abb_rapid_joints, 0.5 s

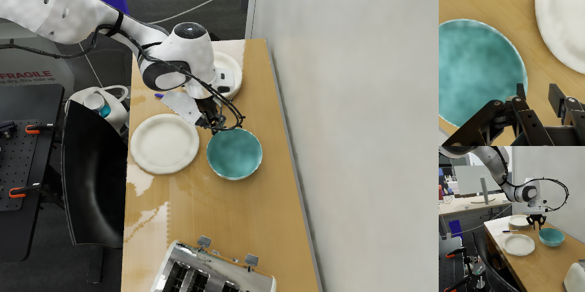R joints 9 44 -4 -95 -11 143 -26, 704 45 97, 11 -17 -98, -64 74 -20, 35. Camera 692 -448 930, 4 46 -89, 100 -7 1
MoveAbsJ [9.4,44.2,-4.2,-94.7,-11.5,143.4,-26.4], vmax, fine, tool0;
g_MoveTo 34.8;

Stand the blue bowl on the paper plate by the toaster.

MoveAbsJ [8.6,49.0,-4.3,-92.0,-11.3,147.4,-26.4], vmax, fine, tool0;
g_MoveTo 34.7;
